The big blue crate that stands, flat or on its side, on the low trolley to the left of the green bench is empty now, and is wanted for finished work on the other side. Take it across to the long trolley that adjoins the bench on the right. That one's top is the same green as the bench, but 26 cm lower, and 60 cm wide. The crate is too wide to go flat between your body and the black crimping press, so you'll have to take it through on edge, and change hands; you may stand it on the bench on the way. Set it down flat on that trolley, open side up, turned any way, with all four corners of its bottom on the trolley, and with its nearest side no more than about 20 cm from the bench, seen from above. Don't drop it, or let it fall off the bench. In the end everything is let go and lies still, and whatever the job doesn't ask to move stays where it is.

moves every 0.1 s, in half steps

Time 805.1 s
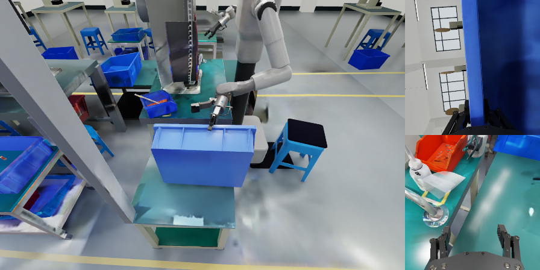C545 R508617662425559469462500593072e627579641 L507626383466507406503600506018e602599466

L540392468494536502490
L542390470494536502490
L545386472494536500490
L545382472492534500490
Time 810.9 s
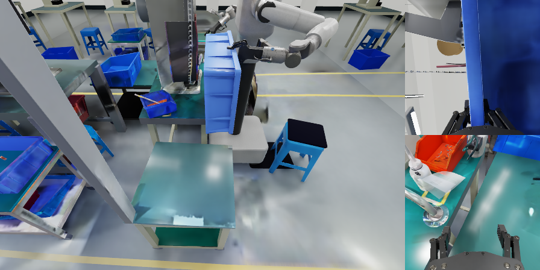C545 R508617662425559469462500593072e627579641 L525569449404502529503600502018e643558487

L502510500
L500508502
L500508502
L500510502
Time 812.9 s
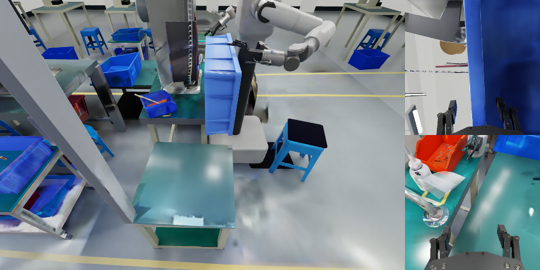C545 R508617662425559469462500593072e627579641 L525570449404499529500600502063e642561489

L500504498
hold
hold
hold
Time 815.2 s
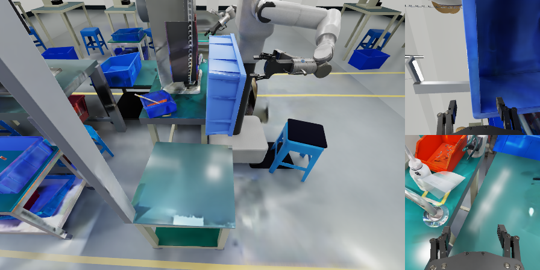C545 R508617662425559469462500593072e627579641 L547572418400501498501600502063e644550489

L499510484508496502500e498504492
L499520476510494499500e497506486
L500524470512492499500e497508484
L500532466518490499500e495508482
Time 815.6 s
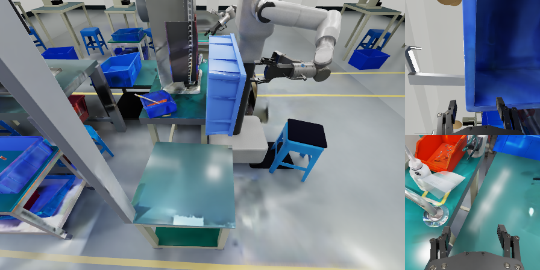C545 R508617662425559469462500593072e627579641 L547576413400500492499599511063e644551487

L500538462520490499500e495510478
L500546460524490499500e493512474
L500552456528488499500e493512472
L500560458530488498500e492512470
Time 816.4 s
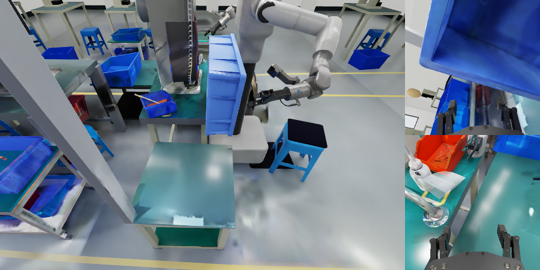C545 R508617662425559469462500593072e627579641 L547597398403508479497586550063e641555477

L499582480542496494500e484514465
L499580486542496496500e484512467
L498578494542496496500e484512467
L496576500542498496500e482512469
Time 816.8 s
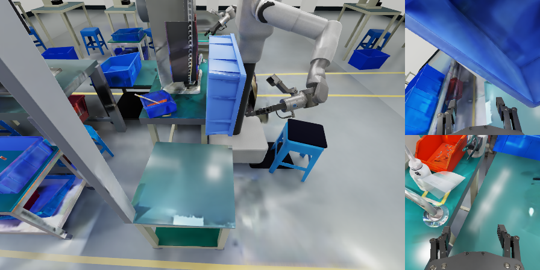C545 R508617662425559469462500593072e627579641 L546612395404517480497567574063e638558470

L496568506542502498500e482512467
L497562510540502498500e480510467
L495554512538502500500e480510469
L495546516538504502500e480510469
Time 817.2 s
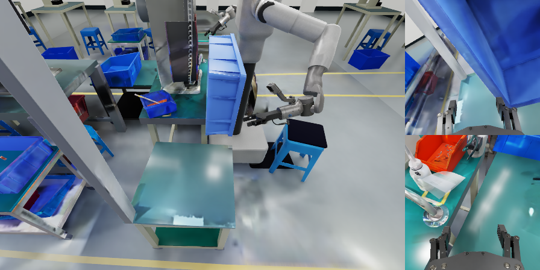C545 R508617662425559469462500593072e627579641 L546624397403522487497542591063e634560464

L495538514536506502500e478510469
L495530514532506502500e478508471
L495520514528506505500e481508475
L495514514526506507500e481508477
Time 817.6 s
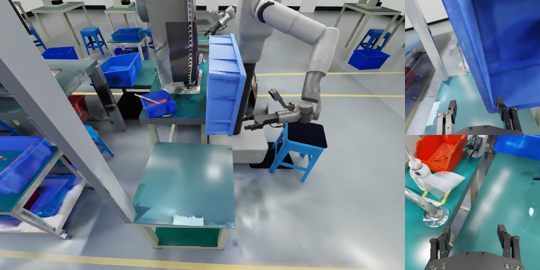C545 R508617662425559469462500593072e627579641 L544629400402520497500515599063e630561458

L497508510524506507500e481506477
L496504508520506505500e483504479
L496502506516506505500e485504483
L496498504514504505500e485504485
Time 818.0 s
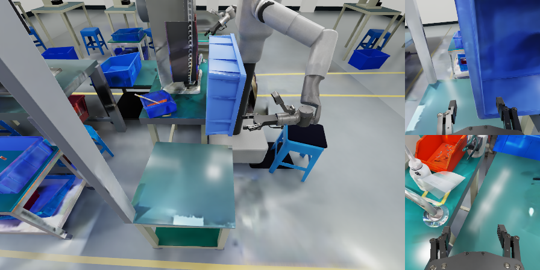C545 R508617662425559469462500593072e627579641 L544629402401515503503502600063e627562454

L498498502512504505500e489502487
L498498504510504503500e489502489
L498500502506502502500e494500492
Le496500496
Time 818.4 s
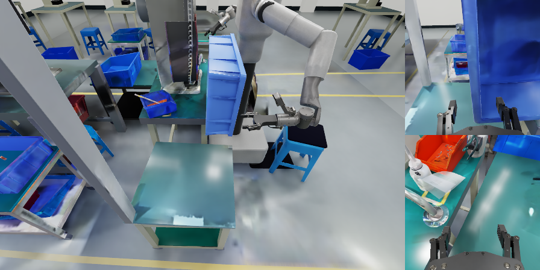C545 R508617662425559469462500593072e627579641 L543628402401511505505495600063e625563452

Le498500498
hold
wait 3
L466504502502500506500e488520497
L404508505503500518500e464556492
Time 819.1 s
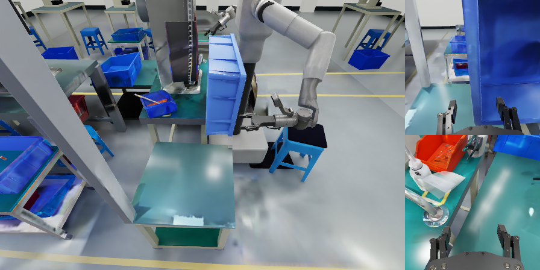C545 R508617662425559469462500593072e627579641 L538629403400508506505495600063e624565452

L386504506503500522500e455562490
L436498503501500512500e474534493
L486500499
hold
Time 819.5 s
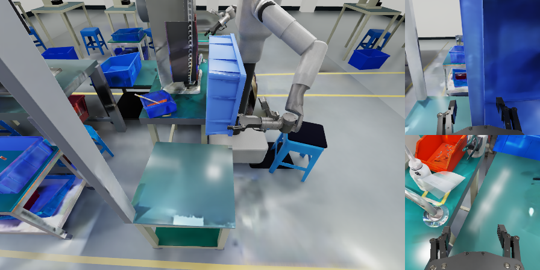C545 R508617662425559469462500593072e627579641 L527629403400501506506494600063e619572451

hold
hold
L500500498500498500460
L500500500500498500460
L500500502500500500460
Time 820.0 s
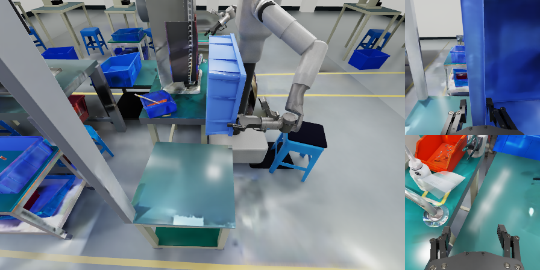C545 R508617662425559469462500593072e627579641 L527629403400501505505494600031e619572451

L500500500500500500468
L500500498500500500480
L500500498500500500480
L500500498500500500480
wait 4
R503502490500500502487 L499498512
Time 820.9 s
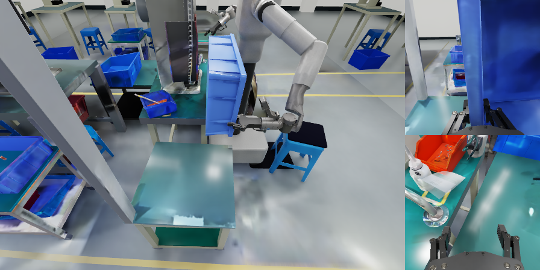C545 R508617662425558469462500593070e628579640 L527629403400501505505495600021e619571451

R507506480500502504487 L499494524
R511508473498502504492 L500492534500502498490
R513508473498502504500 L500492536
R511508475500502504500 L500492536
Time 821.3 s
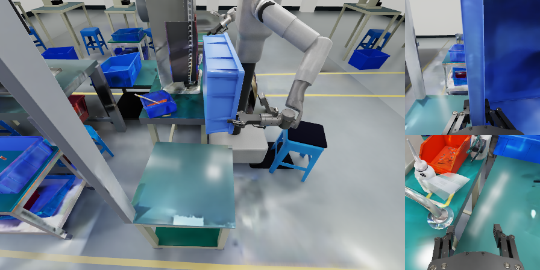C545 R510618657422556470464499593060e630579635 L527628408400503505505495600020e622568452

R507506484 L499494526
R509504483498502504500 L497494528500502498490
R511504479498504506500 L498494532
R515506475498504504500 L500494538500504498490
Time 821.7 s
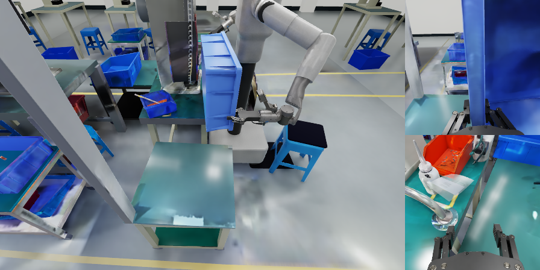C545 R512619654420553471465498594060e632580629 L527627412400504505504495600020e625565453

R515504473500502504500 L500494538
R515504475500502506500 L500494538500502498490
R513504475498504506500 L498494538
R513506475498504506500 L498494540500504498490
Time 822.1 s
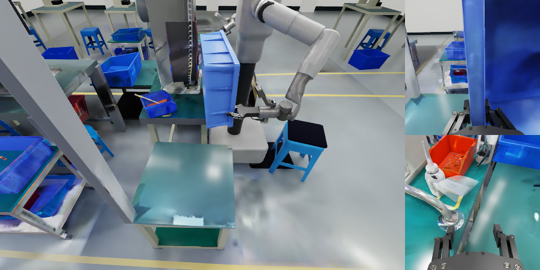C545 R514620649417549473467497594060e635578621 L527626418400506505505495600020e628561455

R511504477e519474485 L500494534e519500523
R513502481498504504500e522466491 L500496534e520506529
R519500477498502506500 L500496534
R521500477496504508500 L498496538500502500490
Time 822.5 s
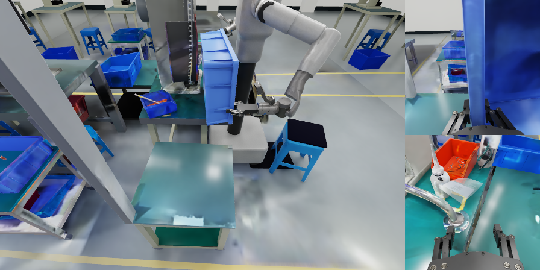C545 R517620645415545474469496595060e638574617 L527626423400507506505496600020e630561458

R517500479498504508500 L498496538
R517500481498504506500e522456495 L498496540500502498490e518504531
R517498479498504506500e524448505 L500496540e520508537
R523504475498502504500 L500496538
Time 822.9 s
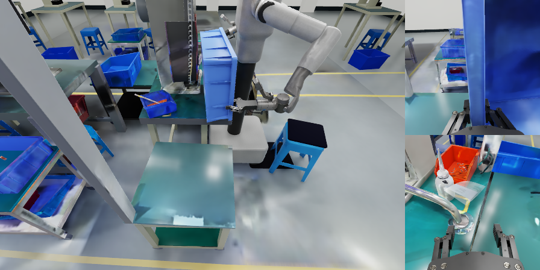C545 R520619641411539477473495596060e642567614 L527626430400508505505496600020e634561464

R519500477498504506500 L498498536
R511500487e510470503 L497498526
R511498489498502504500e513464515 L499498528e512510529
R517498483498500506500 L500498534502502500490e514514537
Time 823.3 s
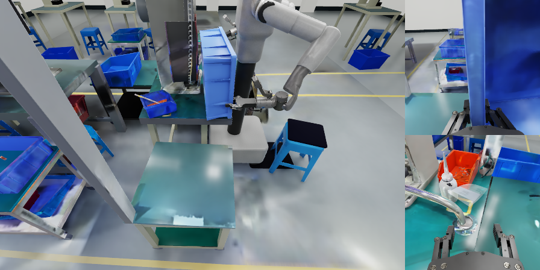C545 R522618638409535478475494597060e644562612 L527625433400508505505496600020e635562467

R519500485498504506500 L500498538
R519500487498506506500 L498498538
R517498485498506508500e508468502 L498498538
R519498485498504508500e511462511 L500500540e510510536
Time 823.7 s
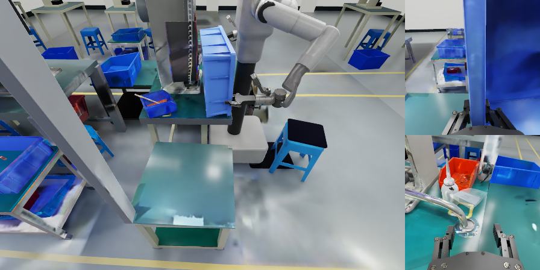C545 R526617635406528482479493597060e645557609 L527625440400508505505496600020e637562472

R523502481496502504500 L500500540e510514542
R519500487496504506500 L500498538500504500490
R512500493e505480510 L499498526
R512500493498504502500e505476516 L499498526
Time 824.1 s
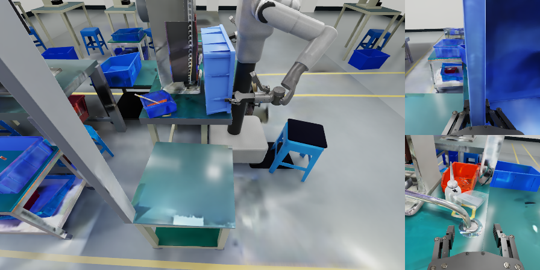C545 R529616633404524483481493598060e646553608 L528625445401509506506496600020e639564478

R517498487498502504500 L500498532e506512536
R519498485498504506500 L498498540e506512540
R519498487498504506500 L498498538
R517498487498504508500e503480512 L498498538
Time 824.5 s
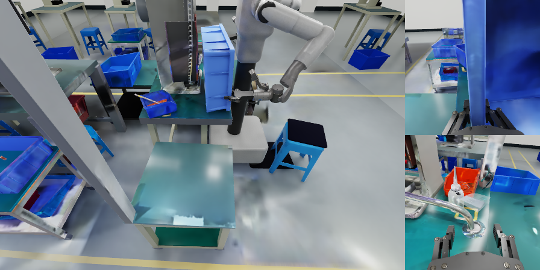C545 R532615630403518486484493599060e646550606 L528626451401509506506496600020e640565483

R517498489498504508500e505476522 L500498538
R521500483498502506500 L500498538
R519498485498504506500 L500498538
R512500493e503486512 L499498526
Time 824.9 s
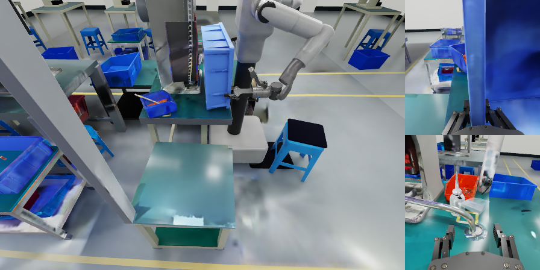C545 R535613628402513488487493599060e647548607 L528626456401509506506496600020e641564486

R512500493498502502500e503484522 L499498526
R515498487498502504500 L500498532
R519498487498504506500 L500498540
R517498489498504508500e500494504 L500498538502504502490
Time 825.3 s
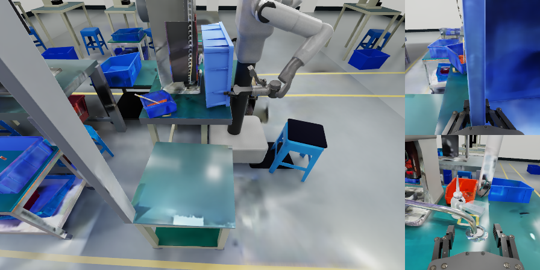C545 R538612626401508491490493599060e647546608 L528626462401508507506496600020e642563490

R517498487498504506500e501492510 L498498538e504490498
R517498485498502506500 L498498538e504486498
R519498487498504506500 L500498540
R517498489498504506500 L500498540
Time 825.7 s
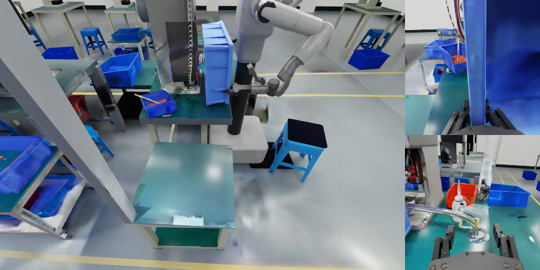C545 R541611624400502493493494600060e647545608 L528626468401508507507495600020e642562490

R510498493e500498508 L499496526
R508500494498502504500e501496514 L499496526e504488492
R511498489 L500496532e503486490
R513498489498502504500 L500496540
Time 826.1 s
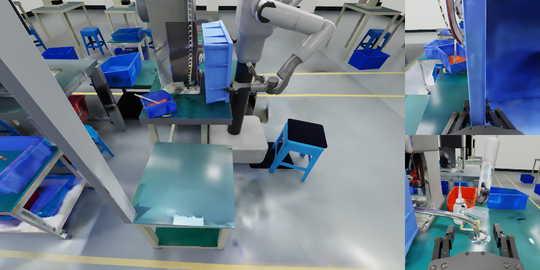C545 R543610622400499495495494600060e647545609 L528626472401508507507495600020e643560491

R514498491500504506500 L498496540
R514500491500504506500 L498496536
R512496491498502506500e500500506 L500496536e502490494
R512496491498502504500e501498510 L500496536e501486486
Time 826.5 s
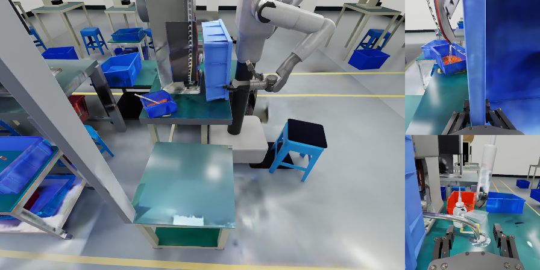C545 R545609621400494497497494600060e647545608 L528626478401508507506496600020e643559492

R511498489498502504500 L500496540
R508500494 L499496528
R504502498 L499496524500504500490
L498496530e501492490
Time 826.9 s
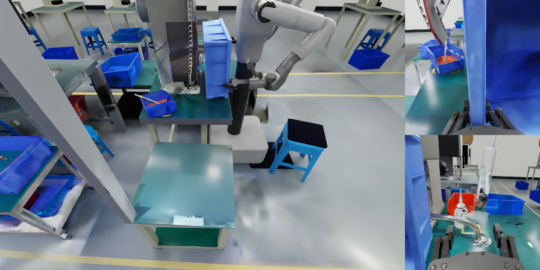C545 R547609620400493498498495600060e647545608 L528626482401508508508496600020e643558492

L498496538e501492488
Re501500516 L500496540
Re501498518 L500496540
L500496536
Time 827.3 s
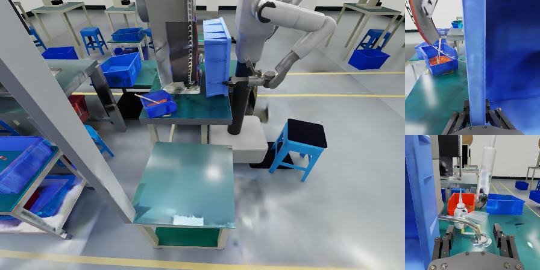C545 R547609620400492498498495600060e647545609 L528626489401509509508496600020e644557492

L500496534e499496488
L500496534e499494480
L499496528
L499496528
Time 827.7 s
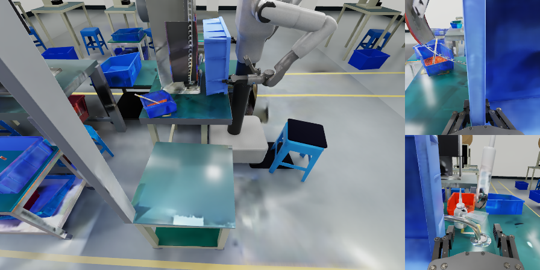C545 R547609620400493498499495600060e647545610 L528626493401509509508496600020e644556491

L500496532e500498492
Re501498518 L500496536e499498488
Re499498518 L500496538
L500496538
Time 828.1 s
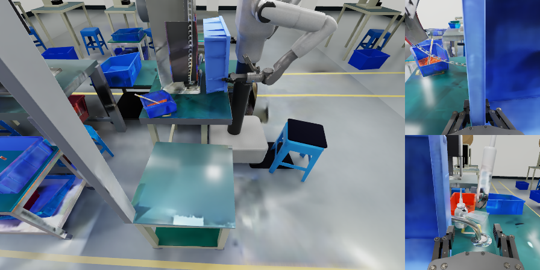C545 R547609619400493498498495600060e647545612 L528626500401509509509496600020e644556491

L500496534e500502494
L500496530e497502482
L500496532
L500496530
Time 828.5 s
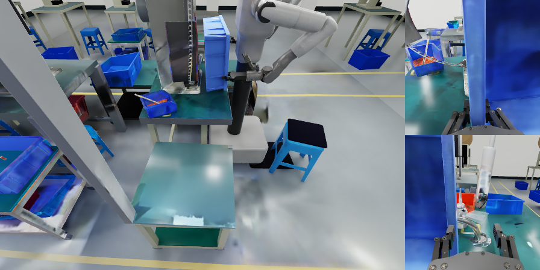C545 R547609620400493498499495600060e647545612 L529626504401509509508496600020e643557490

L499496524e497504484
L499496520e497504474
Re499500516 L499496522
Re499500518 L499496522
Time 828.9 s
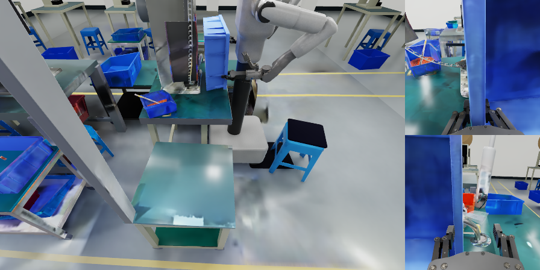C545 R547609620400493498499495600060e647544613 L529626508401509509508496600020e643557488

L499496520
L499496518e495506478
L499496516e494506470
L499496516
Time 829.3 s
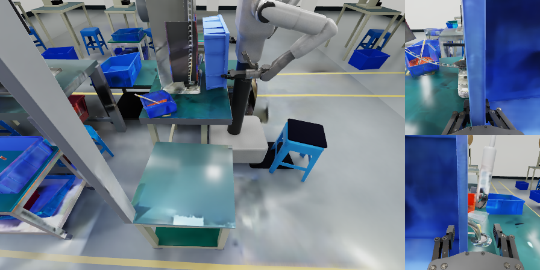C545 R547609620400493498498495600060e647544614 L529626510401509508508496600020e642558486

L499496516
L501496514
L501496514e495504484
L499496514e495506480
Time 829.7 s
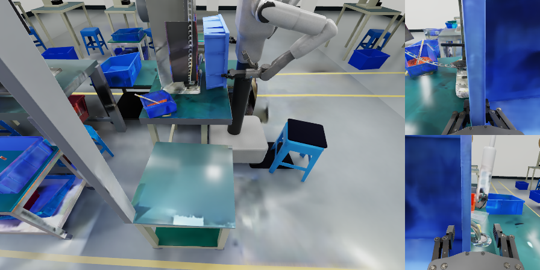C545 R547609620400493498498495600060e647544614 L529626511401509508508496600020e642559485

Re499500514 L499496516
Re499500514 L499496516
L501496516
L501496514e495506488
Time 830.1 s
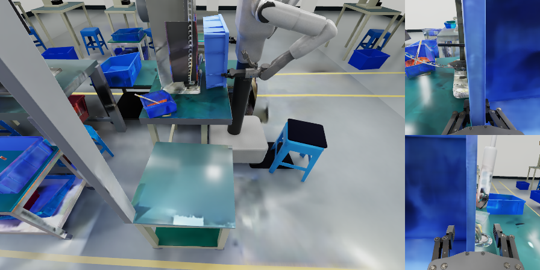C545 R547609619400493497498495600060e647544616 L529626513401509509508496600020e642559484

L499496514e495506484
L499496512
L501496510
L500496506
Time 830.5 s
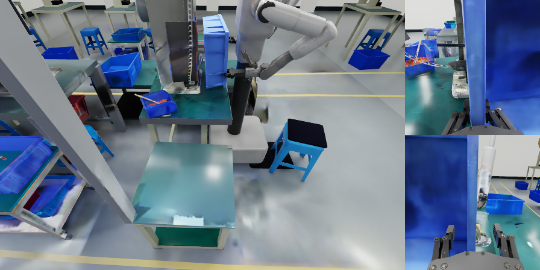C545 R547609620400493498499495600060e647544616 L529626514401509508508496600020e641560483

L500496506
L500496506
L500496506
L500496506
L500496504
L498498502
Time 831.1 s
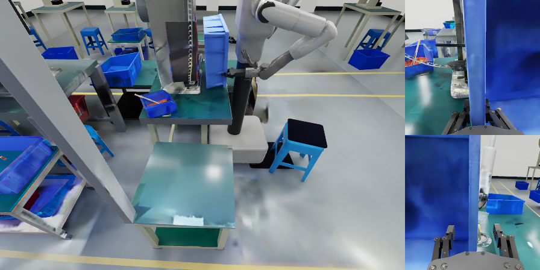C545 R547609620400493498498495600060e647544616 L529626515401509509509496600020e641560483

hold
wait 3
R486496501e500504504
R452486499500498500500e498510508
R416468494500496502500e497516514
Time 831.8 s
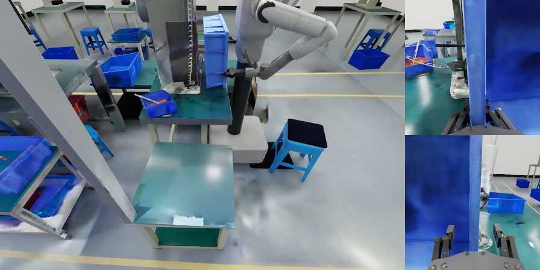C545 R543609620400494498498495600060e647545617 L529626515401509509509496599020e641560483

R402450493500496506500e497522516
R411444491500496506500e497520516
R440456493500496504500e497514510
R474476497e498508504
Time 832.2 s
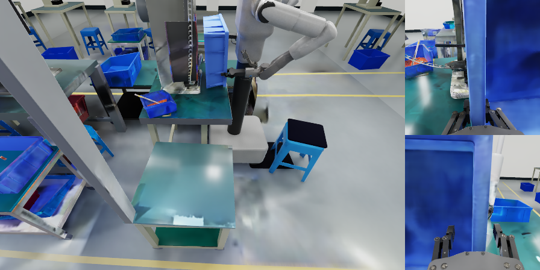C545 R526600618400493495495495600060e646548620 L529626515401508509509496599020e641560483

R492492500
R496496500
R496496500
R498496500
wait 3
R498500502500500500460 L500502500502502500490
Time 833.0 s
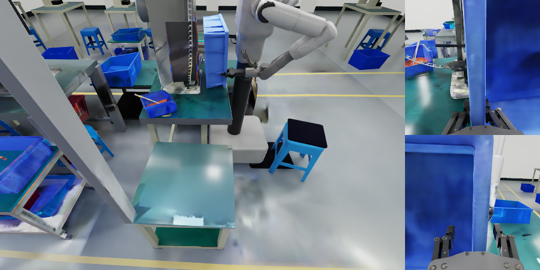C545 R526600618400492494495495600054e646548620 L528626515401508510509495599020e641560482

R498500502500500500460 L500506498
R500500500500500500460 L502508498
R500500500500500500471 L502510498502500500490
R502500494500498500481 L504514500e493510482
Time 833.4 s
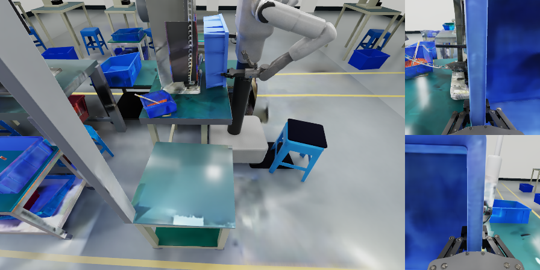C545 R526599619400492495496495600019e646548620 L528626514401507510510494599020e641561481

R502502494500498500481 L504516500e491512478
R500502496500498500481 L504518500502500496490
Re499500512 L504518500
L504518502
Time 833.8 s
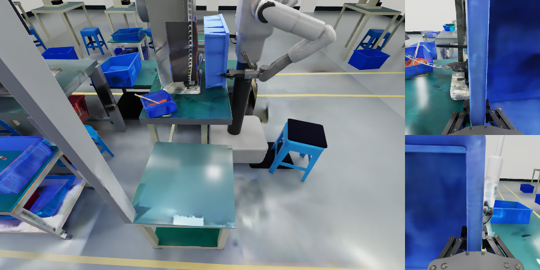C545 R525599618400492495495495600019e646548621 L528626514401506510509493599020e639563479

L506516502
L506516502
L506516502
L506516502
L506516502
L506516502
L506516502
L506516502
L506516502
L506516502500500496540
L506516502500500496540
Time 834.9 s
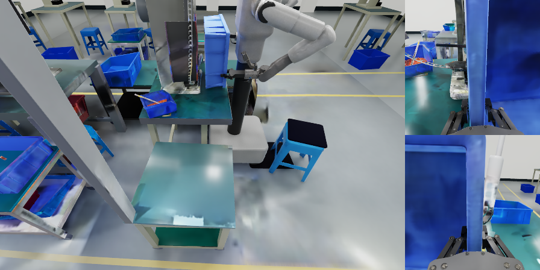C545 R526599618400492494495495600019e646548621 L528627514401506510509493599026e639563479

L504514500500500496537
L502508498500500496517
L502504500
hold
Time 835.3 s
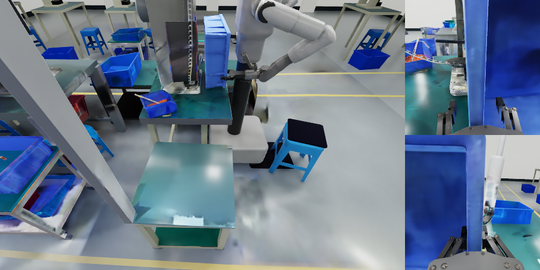C545 R526599618401492494494495600019e646548621 L529628514401508510509492599063e639563479

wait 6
L522498491498500502500e499490490
L567492476e501462472
L602490467500500502500e500442460
L591492473e498450466
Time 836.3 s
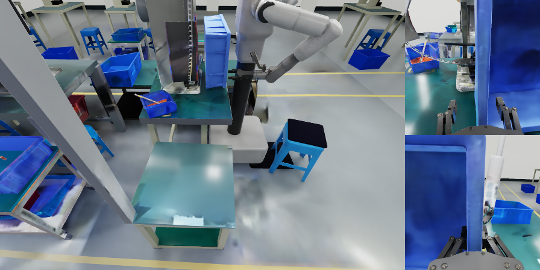C545 R526599618401492494494495600019e646548621 L542625509401505509509493599063e640556473

L545500488e499476484
L512502497
hold
hold
hold
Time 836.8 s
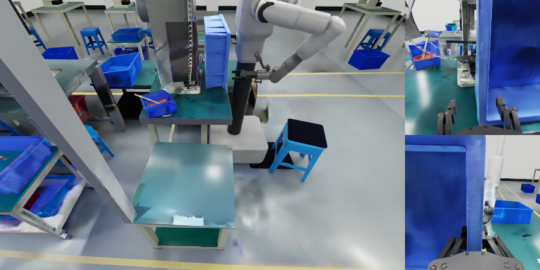C545 R526599618401492494495495600019e646548621 L545625509401506510509493599063e639553472

R507498510500502500490
R513496519502504500490
R517492523502504500490
R515490523502504500490
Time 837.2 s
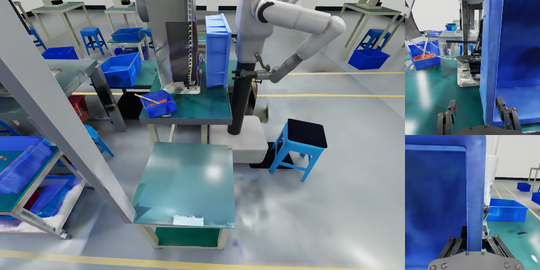C545 R528599622400493497498495600019e646545622 L545625509401506510509493599063e639553472

R513490519502504500490
R509488522
R503488526
R501486526
